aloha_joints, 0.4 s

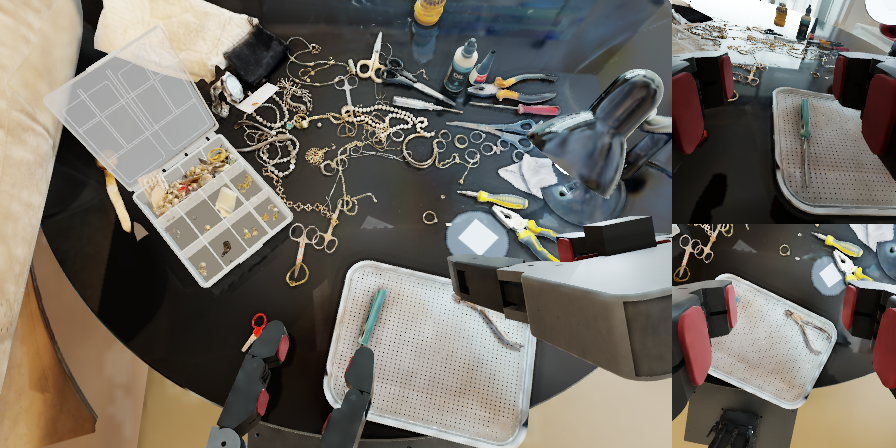R joints 58 90 -12 -96 -50 -74 -103, 363 -127 246, 30 6 -95, 17 -98 -1, 106. L joints -23 -73 163 -121 134 48 -100, 278 96 117, 89 -36 -26, -32 -93 18, 106. Camera 253 93 753, 30 -3 -95, -2 -100 3
[-0.407, -1.275, 2.838, -2.112, 2.347, 0.836, -1.745, 1.00, 1.004, 1.570, -0.202, -1.675, -0.872, -1.288, -1.795, 1.00]

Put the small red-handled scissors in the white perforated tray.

[-0.441, -1.074, 2.696, -2.040, 2.424, 0.934, -2.025, 1.00, 1.004, 1.570, -0.202, -1.675, -0.872, -1.288, -1.795, 1.00]
